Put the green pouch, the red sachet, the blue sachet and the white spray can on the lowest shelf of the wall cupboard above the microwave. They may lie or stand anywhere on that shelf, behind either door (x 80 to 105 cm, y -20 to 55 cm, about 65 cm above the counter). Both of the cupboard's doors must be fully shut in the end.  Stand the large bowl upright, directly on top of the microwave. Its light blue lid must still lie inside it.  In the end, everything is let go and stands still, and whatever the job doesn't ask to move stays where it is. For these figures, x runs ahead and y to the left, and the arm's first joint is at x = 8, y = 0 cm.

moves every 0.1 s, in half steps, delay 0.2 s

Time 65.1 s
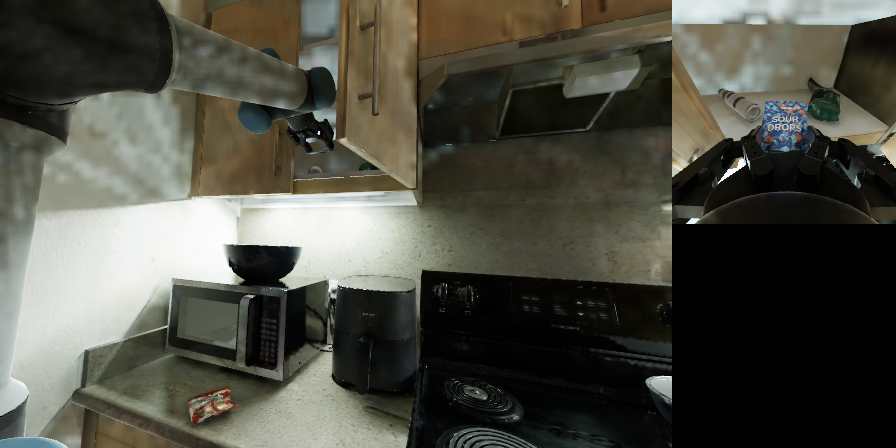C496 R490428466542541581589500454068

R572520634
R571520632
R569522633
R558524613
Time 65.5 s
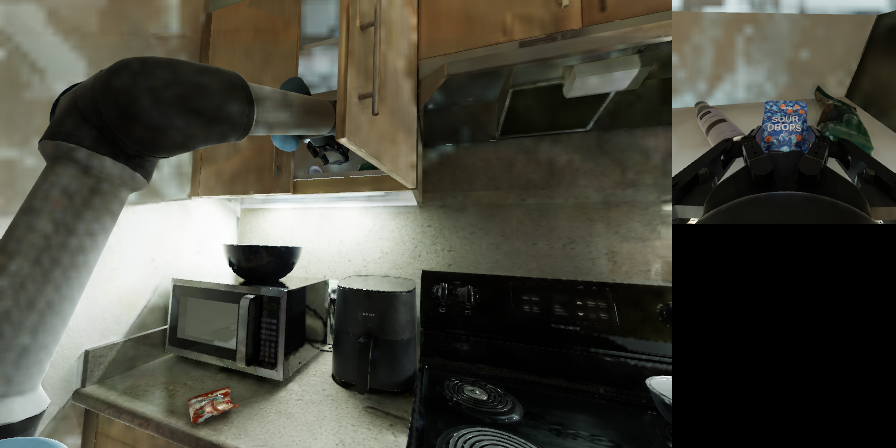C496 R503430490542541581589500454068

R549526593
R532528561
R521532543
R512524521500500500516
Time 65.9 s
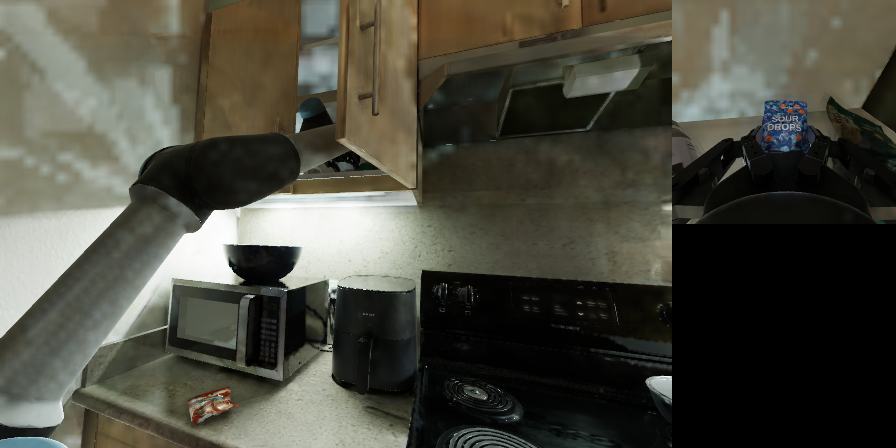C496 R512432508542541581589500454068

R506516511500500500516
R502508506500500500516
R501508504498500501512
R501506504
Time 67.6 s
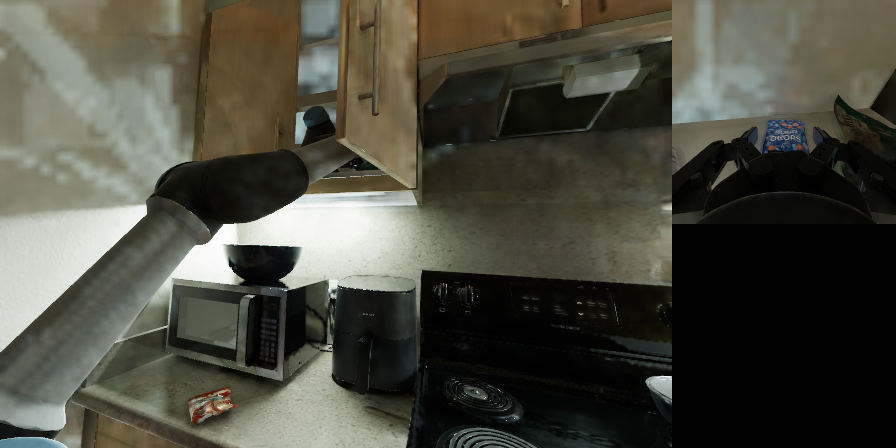C496 R513436510542541581589500454085

R464476432
R449474401
R443476391
R435482372
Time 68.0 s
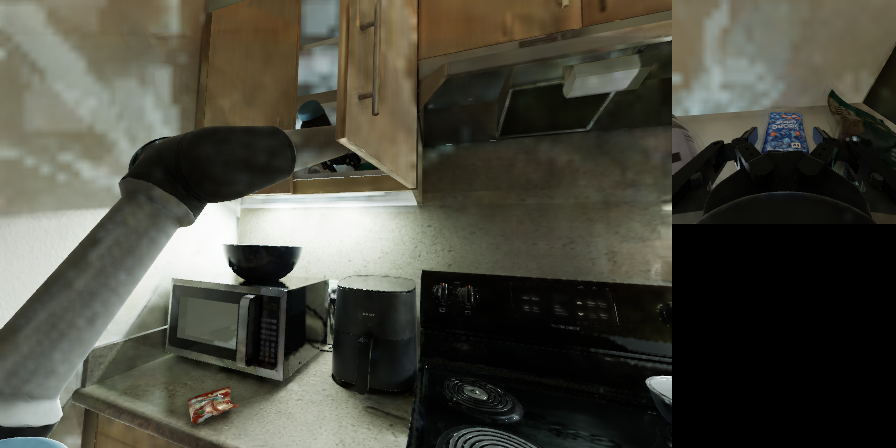C496 R508434499542542580589500454085

R431486367
R429492362
R429492362
R428500364
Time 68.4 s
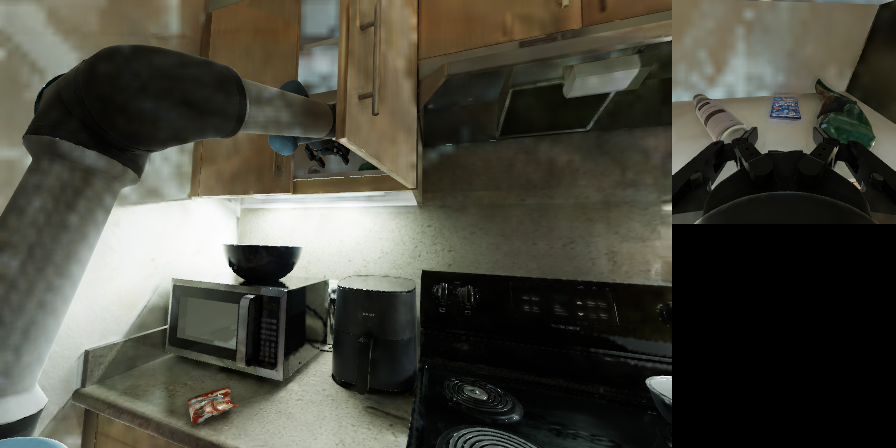C496 R495433476542542580589500454085

R426508367503502501500
R422536379499506503490
R419556388495510504490
R421584411491512505490
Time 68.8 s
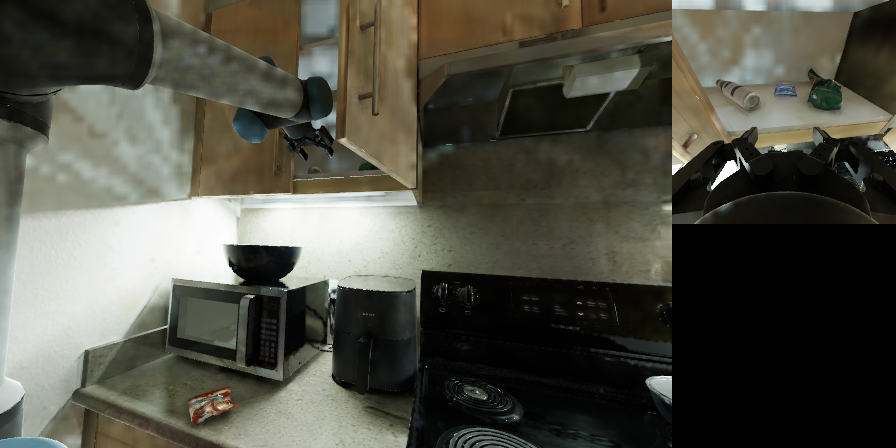C496 R482436452543542580588500453084

R424598427492514507500
R425614441491516510493
R426616445491518510493
R427618447489516510482
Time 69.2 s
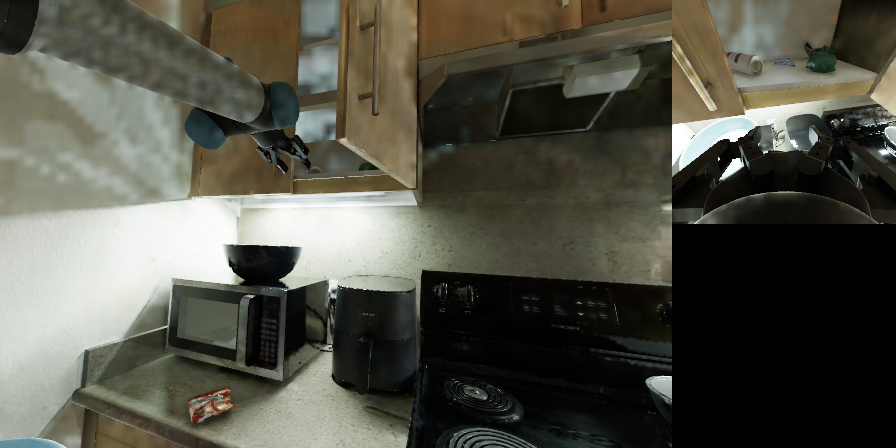C496 R468455438547549573584501445074

R427618447490516508488
R427620449490516508489
R427620453490518508500
R426622458489518510491
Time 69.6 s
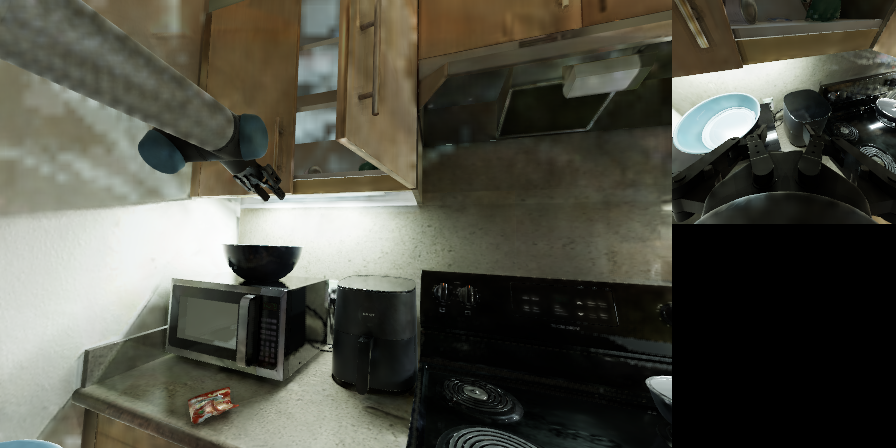C496 R455477429552557564577501436056

R426622462489518510491
R426626469489516512491
R425628473491516511500
R425630479491516511500
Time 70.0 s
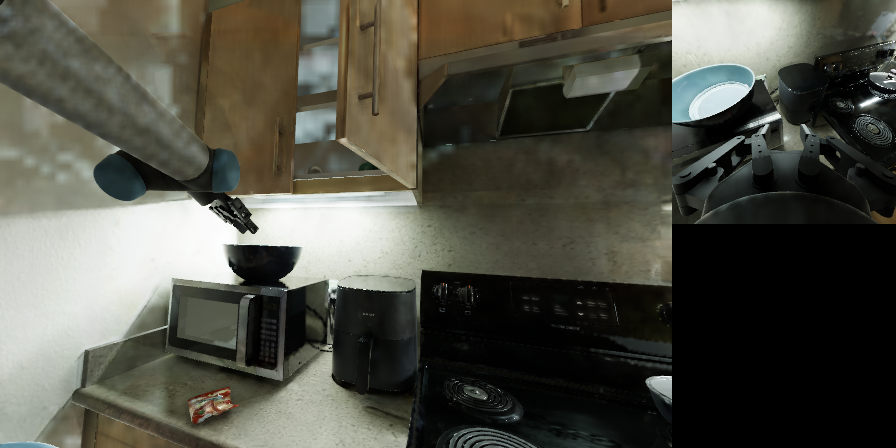C496 R441500422554565553569501428047

R425630484491518510500
R425630492489516512500
R424630495489516512500
R425630498491516511500
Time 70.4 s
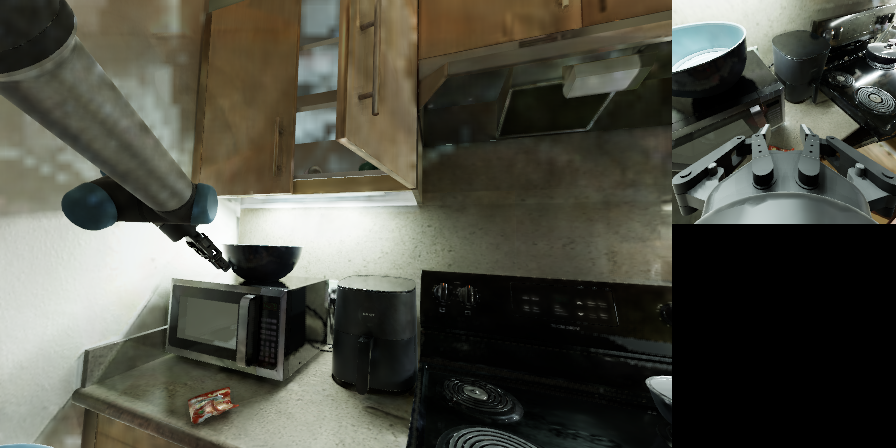C496 R428524420555572543561501421047

R423630499491518511500
R429634503491516511500
R434636504491516511500
R459640510494512508500
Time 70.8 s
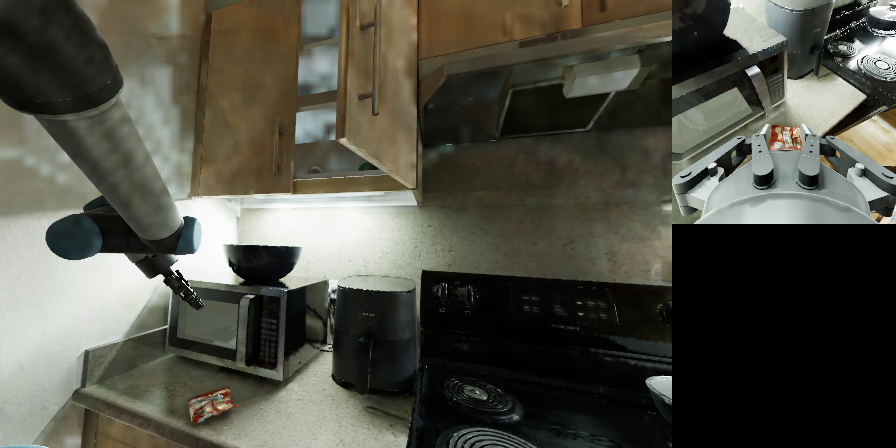C496 R414548420553578533552500415047

R479644514496510508500
R508632518498506505500
R524618519
R529582516
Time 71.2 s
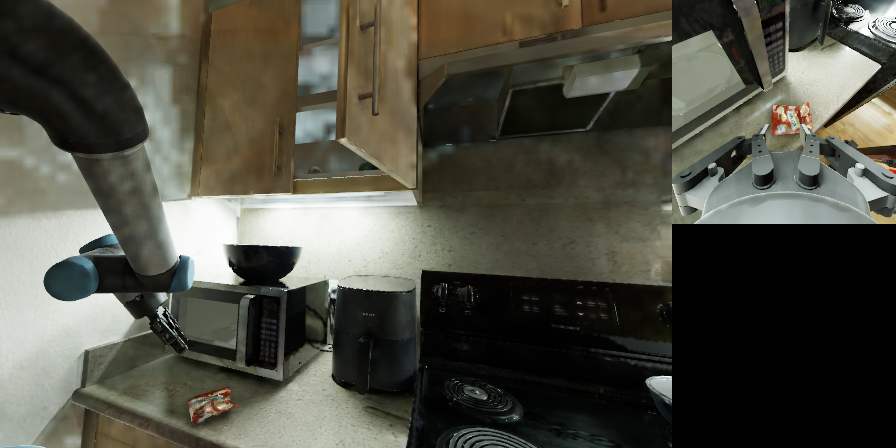C496 R409574422551582527547500412047

R520556510
R510524505
R504510501
hold
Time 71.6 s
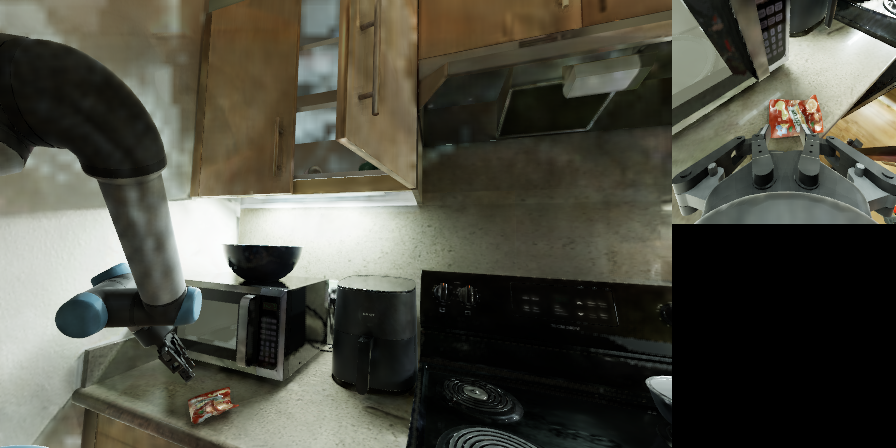C496 R413586425551582526546500411047

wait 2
R514502504
R527506512
R557512523
R576518531
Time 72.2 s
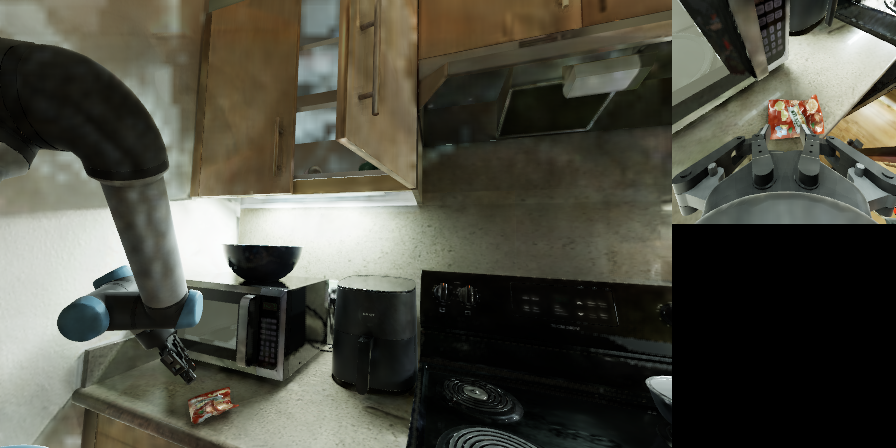C496 R415586425551582526546500411047

R593522536
R593522536
R585526532
R577528528
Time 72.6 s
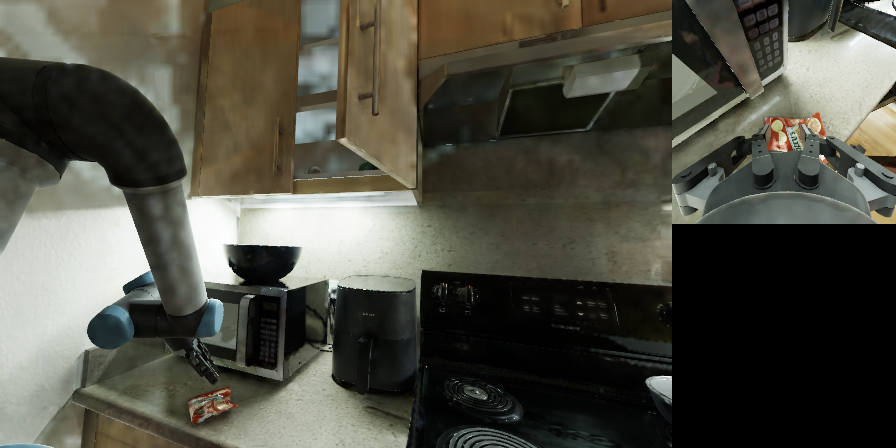C496 R430590432551582527546500411047

R549544519
R527558510
R503554501
R497542497
